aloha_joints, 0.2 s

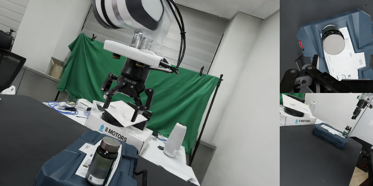R joints -7 5 -21 -130 2 134 -27, 462 -248 282, -2 0 -100, 6 100 0, 84. Camera 94 -361 375, 98 21 -3, 20 -91 37
[-0.118, 0.087, -0.374, -2.268, 0.040, 2.341, -0.464, 1.00]

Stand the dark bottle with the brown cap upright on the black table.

[-0.129, 0.124, -0.374, -2.257, 0.077, 2.372, -0.506, 1.00]
